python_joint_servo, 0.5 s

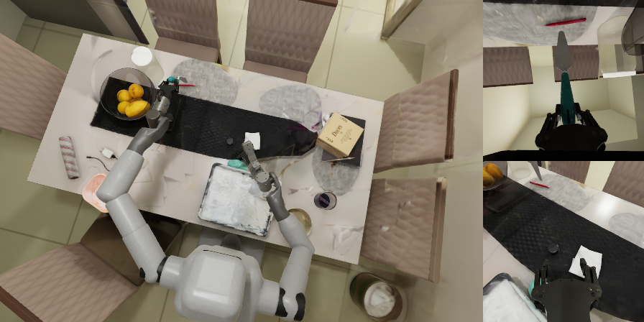R joints 32 15 -47 -86 36 44 -6, 545 58 113, 62 53 -58, 65 -76 0, 65. L joints -98 44 127 -54 61 -4 -9, 742 444 255, 89 11 -44, -12 99 0, 29. Camera 277 -4 1354, 16 4 -99, 24 -97 0
right.servo_j([0.557, 0.269, -0.814, -1.500, 0.631, 0.761, -0.096])
right.gripper.move(0.065)
left.servo_j([-1.708, 0.773, 2.224, -0.937, 1.064, -0.070, -0.161])
left.gripper.move(0.029)

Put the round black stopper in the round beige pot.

right.servo_j([0.652, 0.165, -0.904, -1.254, 0.585, 0.639, 0.015])
right.gripper.move(0.063)
left.servo_j([-1.693, 0.763, 2.226, -0.908, 1.065, -0.070, -0.148])
left.gripper.move(0.000)
